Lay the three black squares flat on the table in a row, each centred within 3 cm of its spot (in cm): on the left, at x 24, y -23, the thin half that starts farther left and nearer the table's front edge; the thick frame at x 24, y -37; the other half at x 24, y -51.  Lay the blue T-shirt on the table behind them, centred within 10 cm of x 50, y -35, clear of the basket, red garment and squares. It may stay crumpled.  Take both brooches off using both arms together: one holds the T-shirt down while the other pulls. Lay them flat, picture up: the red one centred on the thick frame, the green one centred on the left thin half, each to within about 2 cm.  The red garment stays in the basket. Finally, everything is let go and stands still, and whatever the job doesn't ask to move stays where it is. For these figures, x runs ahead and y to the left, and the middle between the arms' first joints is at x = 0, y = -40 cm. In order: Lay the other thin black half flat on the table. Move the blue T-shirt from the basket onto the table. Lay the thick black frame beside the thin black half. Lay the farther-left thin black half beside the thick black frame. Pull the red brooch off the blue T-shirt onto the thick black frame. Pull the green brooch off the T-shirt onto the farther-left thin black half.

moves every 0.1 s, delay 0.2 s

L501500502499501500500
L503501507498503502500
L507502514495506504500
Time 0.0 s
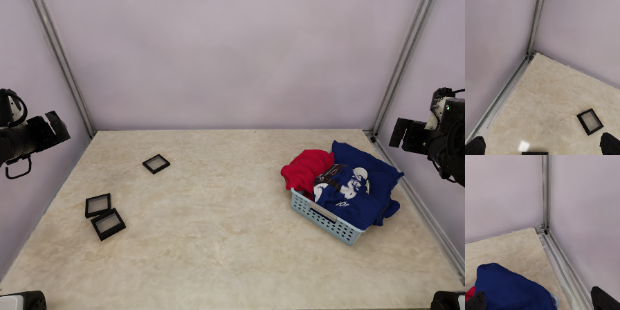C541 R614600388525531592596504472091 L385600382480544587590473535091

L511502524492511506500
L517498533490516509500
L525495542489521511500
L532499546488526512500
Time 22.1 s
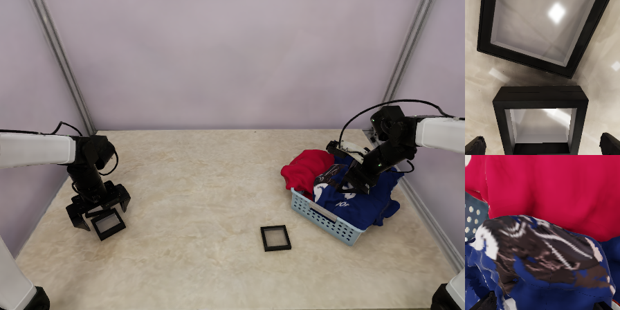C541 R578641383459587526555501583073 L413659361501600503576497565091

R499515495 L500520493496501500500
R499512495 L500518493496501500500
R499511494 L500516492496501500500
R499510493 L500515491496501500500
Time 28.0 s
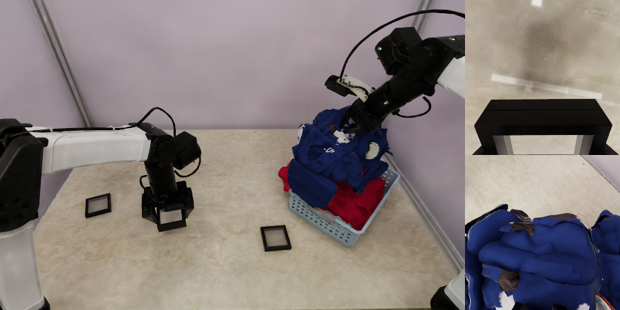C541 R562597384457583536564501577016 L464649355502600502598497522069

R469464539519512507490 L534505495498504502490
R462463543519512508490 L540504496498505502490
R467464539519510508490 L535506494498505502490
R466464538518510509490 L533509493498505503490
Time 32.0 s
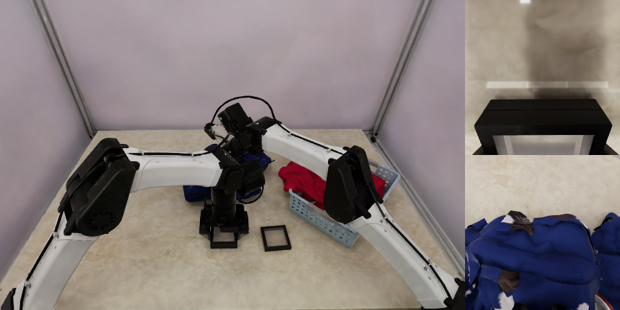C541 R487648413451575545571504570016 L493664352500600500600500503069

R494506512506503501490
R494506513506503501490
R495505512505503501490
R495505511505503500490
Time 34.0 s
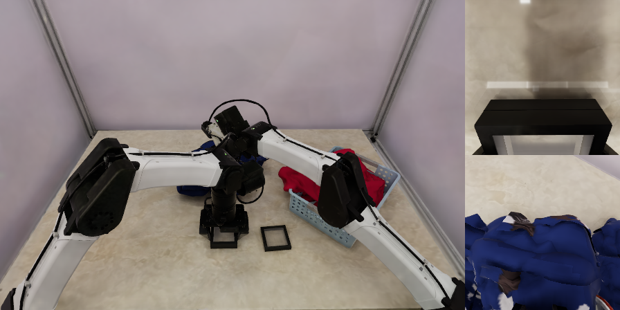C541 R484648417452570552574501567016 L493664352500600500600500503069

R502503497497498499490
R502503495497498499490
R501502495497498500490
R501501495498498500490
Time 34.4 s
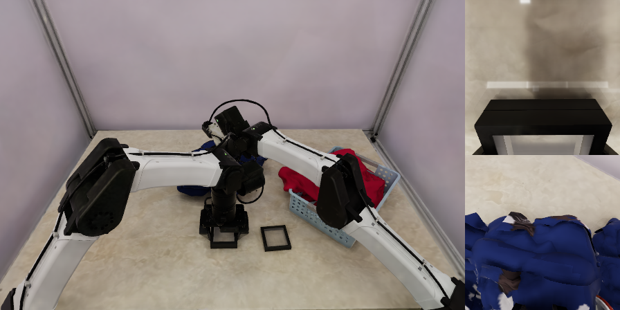C541 R485649418452570553574500567016 L493664352500600500600500503069

R500501495
R500501495497499500490
R500501495497499500490
R500500495497499501490
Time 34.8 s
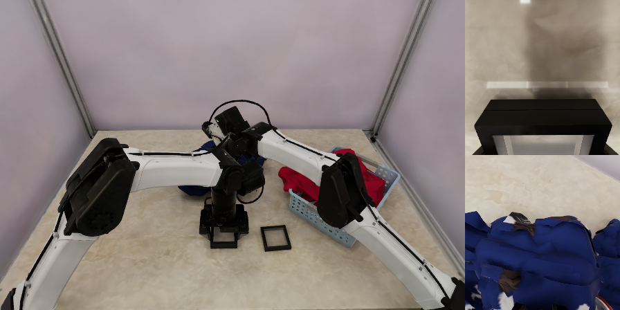C541 R485649418452570553574500568016 L493664352500600500600500503069

R500501495497499501490
R500501495497499501490
R500500496
R500500495
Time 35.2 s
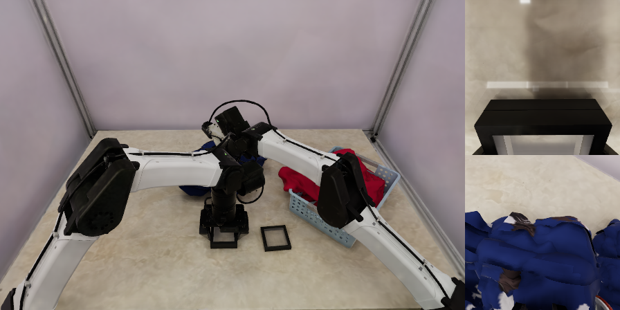C541 R485649418452570553573500568016 L493664352500600500600500503069

R500500495497500500540 L500500500501500500523
R500500495497500500540 L500500500501500500523
R500500497498500501540 L500500500500500500519
R496491502501501504518 L501498501
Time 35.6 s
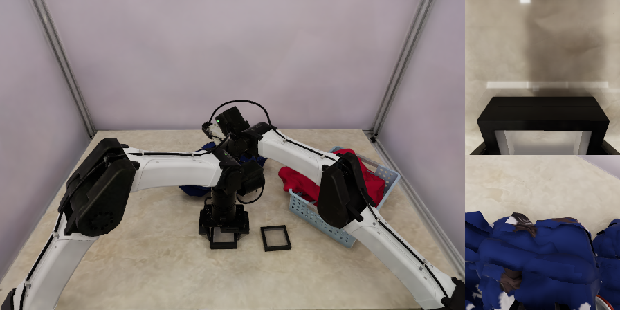C541 R486651416454573550573500568052 L493664351499600500600501503090

R494489504502501504514 L502498501
R493484505503501505507 L502498501
R493481508505501506500 L502498501
R493481508505501505500 L502498501
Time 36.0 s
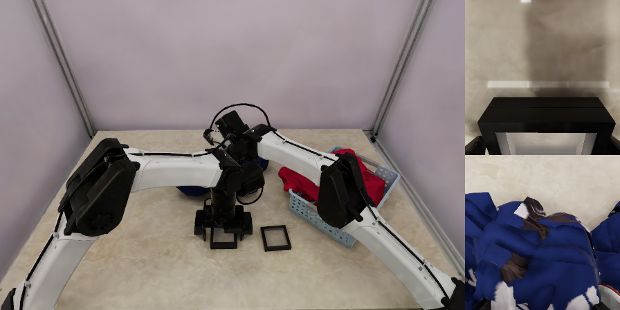C541 R487654414455576547573501569070 L493664351499600500600501503091

R494481507506500505500 L502498501
R500468502505500503500 L500476502
R503457498505500503500 L498454503
R507442493504500502500 L481443508501498499500
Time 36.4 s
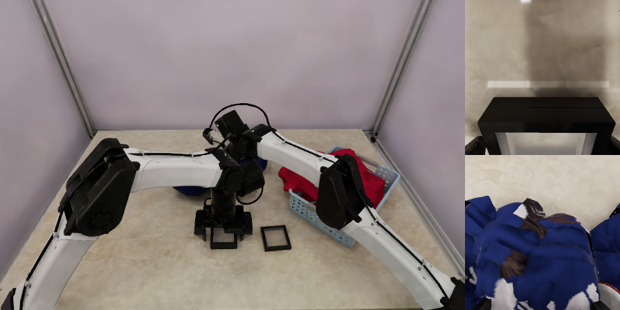C541 R486654415453575547573502568070 L493664351499600500600501503091

R509430492505500503500 L463442511501496499500
R510424491505500504500 L446459511500495501500
R512428489505500503500 L440480513498494503500
R513435488504500502500 L442500509497496505500
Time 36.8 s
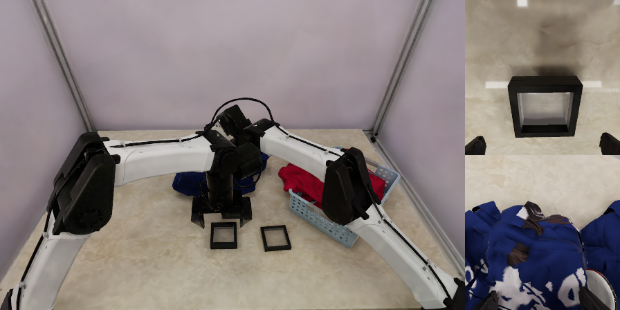C541 R488644413453574547573502568070 L489647355505600503600495507091

R518452492500500504500 L447509508496497505500
R522464496497500507500 L449508509498498503500
R525472499495500509500 L452502512500498501500
R528476506494500513500 L453499515501498499500
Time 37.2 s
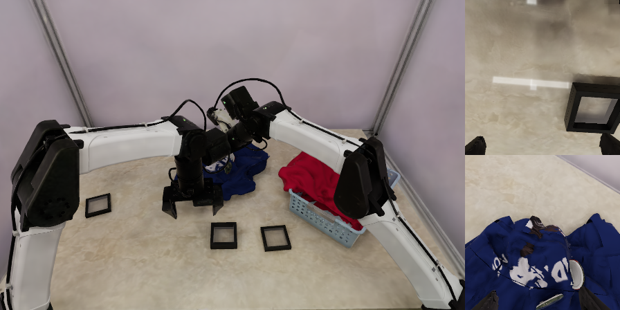C541 R491633409451574547572504569070 L471647357499600499599501514091

R527473513495500518500 L455499515501498499500
R523473514496499520500 L454503514501498500500
R520473514496498522500 L454505513500499501500
R517472513497498522500 L454504512500499501500
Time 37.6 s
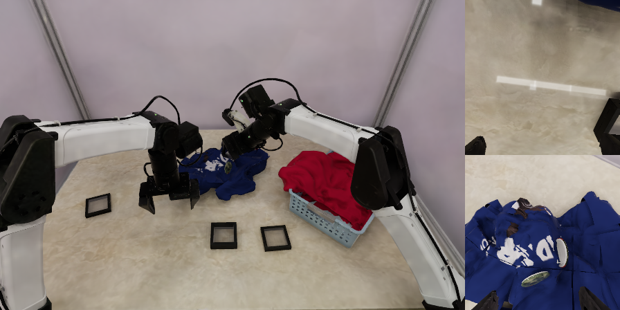C541 R503636412447575539574518565070 L457646362501600500598499520091

R516472511496497522500 L454503513500499501500
R517472510496497522500 L453503513500499500500
R518471511496497522500 L452503512500499501500
R519472510496497522500 L453504511500499501500
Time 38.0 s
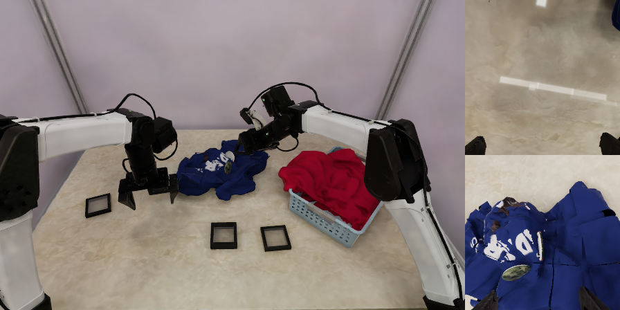C541 R511638416437570532571536561070 L443646366501600500597499525091

R510469506500497518500 L453504511500499501500
R502469502503496513500 L453504510500499501500
R494468498505496509500 L453504511500499501500
R490465497506496507500 L453504510500499501500
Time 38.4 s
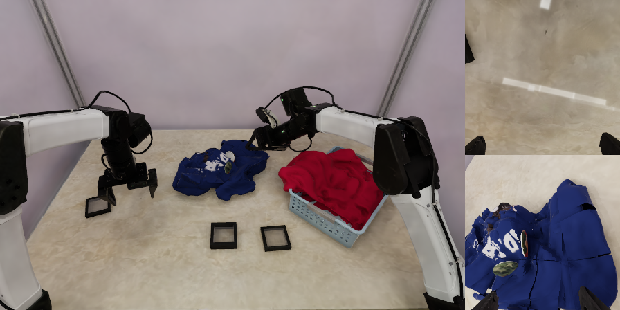C541 R519640420429564528567550556070 L428646370502600500595499530091

R492467498506497506500 L453504510500499501500
R493468498506497505500 L456504510500499501500
R494470499506497504500 L468504507
R495479499505498503500 L474504507
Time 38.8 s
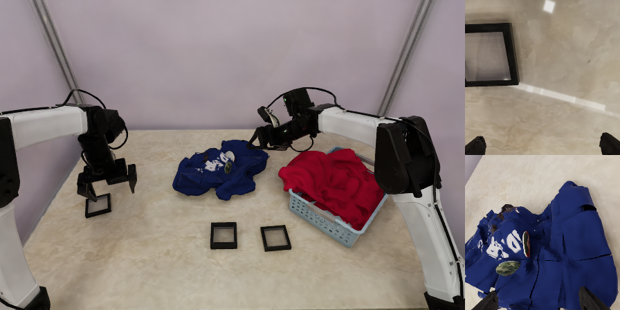C541 R517636419426561528564551558070 L414647373502600500593498535091

R496491499502499501500 L478504508499502501500
R497501500 L478504509499501501500
R499506500 L478504510
R500506501 L481507508499500501500
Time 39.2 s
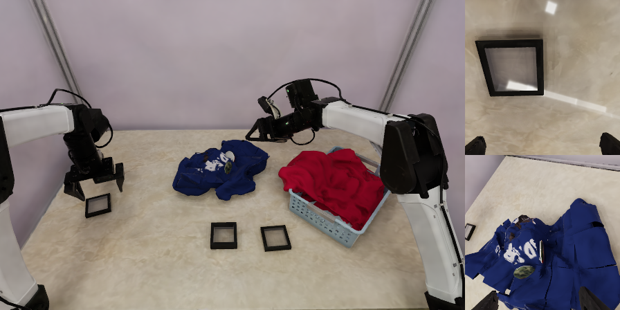C541 R516629419423557529561551561070 L407646374502600501593498536091

R501506502 L485508506
R502506502 L487508505
R502508501 L487508506498500501500
R502511500 L487508507
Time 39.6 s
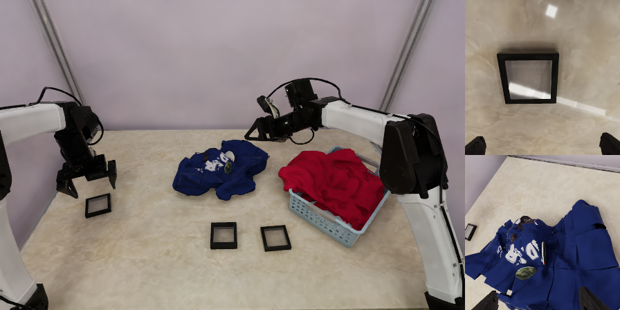C541 R516628419423556530560550562070 L403646375502600502593497537091

R502511500 L487507507
R502511500 L490507505
R502510501 L493507504
R502509501 L495507503
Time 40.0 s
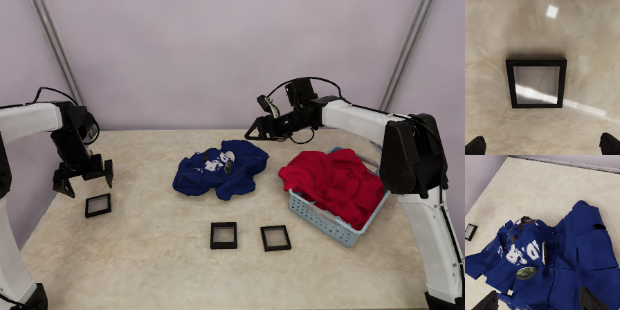C541 R516628419423557529561551561070 L400646376502600502592497538091

R501508501 L495507503
R501505501 L495507503
R501501501 L495507503
L495506502
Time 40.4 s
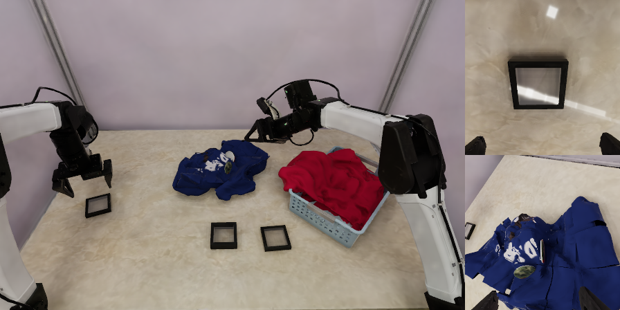C541 R516631419423558528561551560070 L400646377502600502593497538091

L497504501
hold
hold
hold
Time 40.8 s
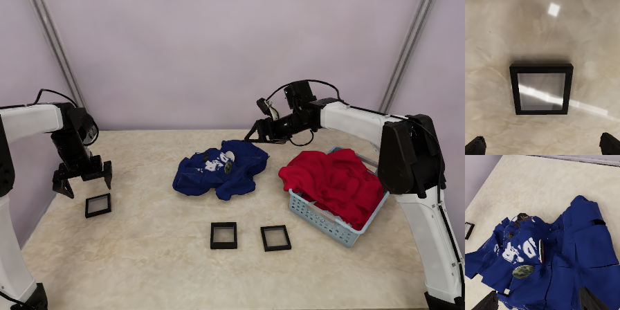C541 R516631419424558528561551560070 L399648377502600500593498537091

hold
hold
R489508503501498497460 L500512499
R480516506500496494460 L499523499
R474522507500495492470 L499531497499501500500
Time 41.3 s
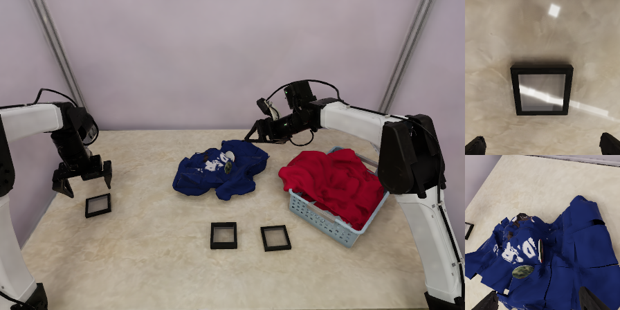C541 R516631419424558529562551560056 L399648377501600501593499537091

R476526501498494492495 L499533494
R486523493497496493500 L499531495
R496513493497498495500 L499527497
R501504495499499497500 L499525497
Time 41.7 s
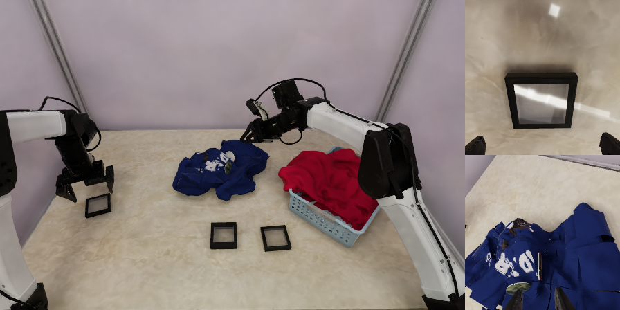C541 R508636422426562526562547563027 L399655378501600500593499536091

R500500497 L499523496
R499498498 L499521495
R499498498 L499519495
R499498498 L499519493
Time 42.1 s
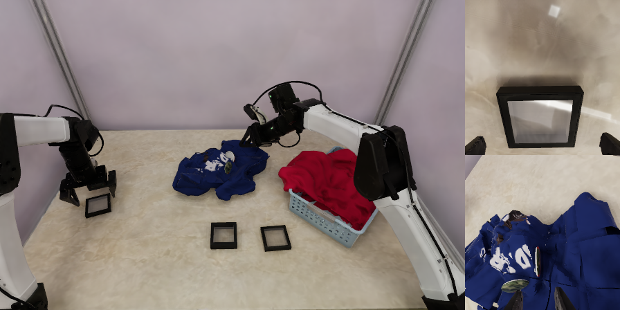C541 R509638422428564525563546563027 L399659379501600501593498536091

R498498498 L499519492
R498498498 L499519492
R498498498 L499515492
R499497499 L500512492
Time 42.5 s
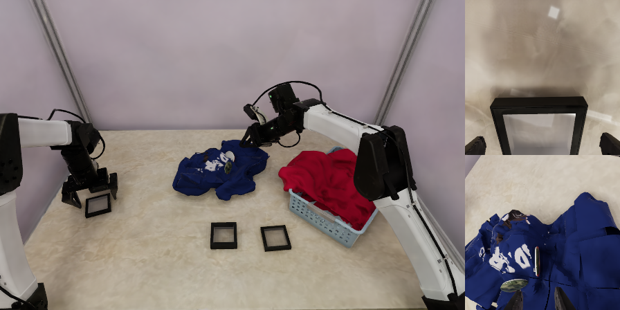C541 R509638422428564525563546563027 L399662379501600502593498536091

R499498499 L500510491
R500498499 L500509491
R500497500 L500509490
R500497500 L500509490
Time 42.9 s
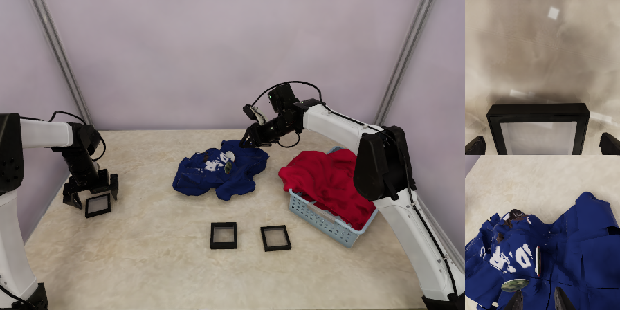C541 R508638421428564525562546564027 L399663380501600502593498536091

R500498500 L500508491
R500497500 L500504495
R500497500 L499502499
R500498500 L499502499
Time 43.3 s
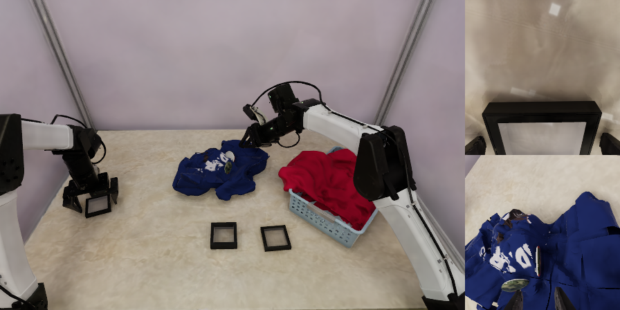C541 R508638421428564525562546564027 L399665377501600500593499536091

R500497500 L499502499
R500497500 L500502499
R500498500
R500498500
R500498500
R500498500
R500498500
R500498500
R500498500 L499501499500500500467
R500498500 L499501499500500500467
R500498500 L499501498500500501479
R500498500 L500498498499500500491
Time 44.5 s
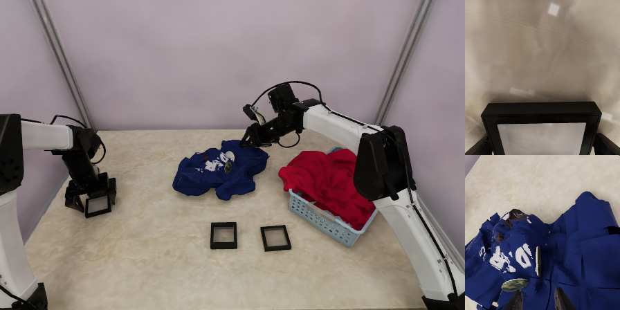C541 R508638421428564525562546563027 L399665378502600501593498536068

L500498498499500500491
R500498500 L500498498499500500491
R493506502 L502484497499502500490
R486515504499500501500 L503469496499504500490
R480523507 L505455497500506500490
R478531506 L517448493500508500490
R482548502496500499500 L528444493504509500490
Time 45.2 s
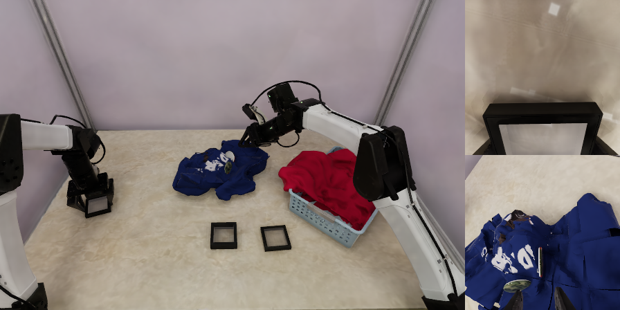C541 R506635422426562526561545566027 L399664376502600497594499535068

R488556499494501498500 L536447490505509500490
R492553502495502498500 L544458486504509500490
R494549504496503498500 L546471483503507500490
R495547505496503498500 L545480480502505500490
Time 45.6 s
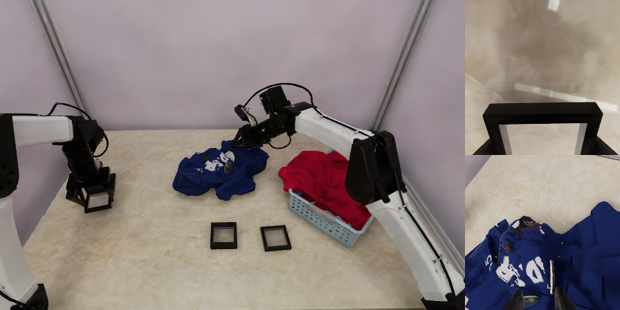C541 R501640421425562525559545567027 L406654374501600499597499526068

R497544504496502498500 L545486476501504500490
R498541502495502498500 L545486476501504499490
R499538502495502498500 L545485478502503499490
R500536501495502498500 L546485479503503499490
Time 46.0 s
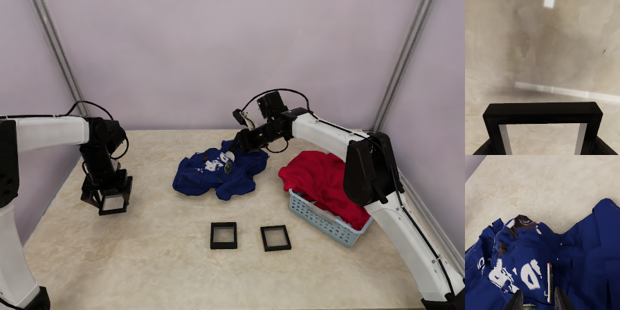C541 R500643422425561525560545567027 L420653368500600498598500518068

R500535501495502498500 L546485479503502499490
R500535501495502498500 L546485479503502498490
R500533500495502498500 L546485480504502498490
R501525500497501498500 L546486479504502498490
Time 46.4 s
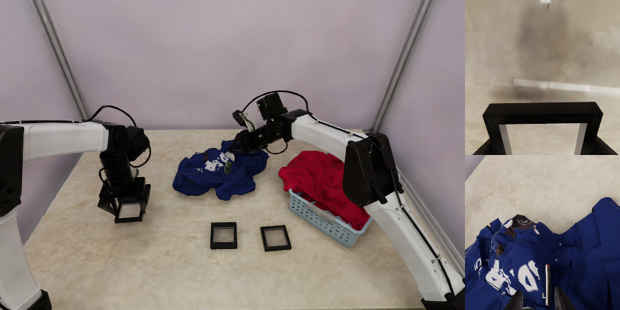C541 R500646422425561525560546566027 L433653362499600497599501512068

R500512500 L546486479504502498490
R499498501 L545491479503502498490
R499492502 L544495481503502497490
R499493501 L541498483503502497490
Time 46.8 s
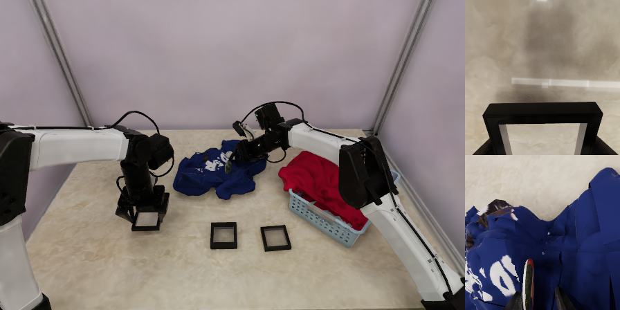C541 R500654422427564524562547563027 L446653355498600497600502506068

R499493501 L531499489502501498490
R500494501 L521507493
R500494501 L513512496
R500494501 L511514498
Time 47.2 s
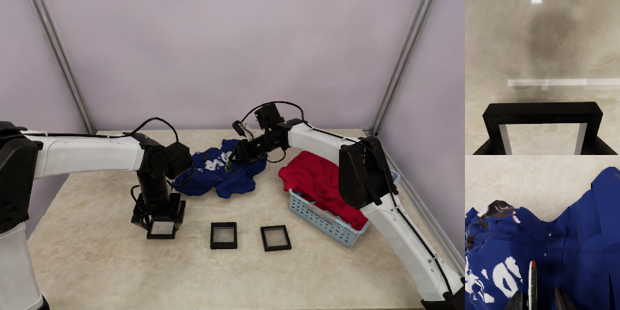C541 R500654422427564524562547563027 L455654351499600499600501502068

R500494501 L510513496
R500494501 L511510497
R500494501 L511507498
R500494501 L510506498
